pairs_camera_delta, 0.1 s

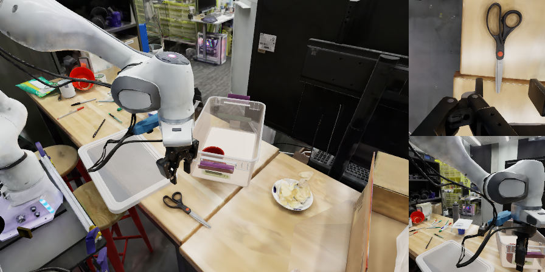R -70 114 690, -2 81 58, 63 -44 64, 54. Camera 699, 0 -79 -62

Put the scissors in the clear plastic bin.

position x=-14 y=+37 z=+16 rotation rx=+2.5 ry=+1.6 rz=-0.4 grip=-1
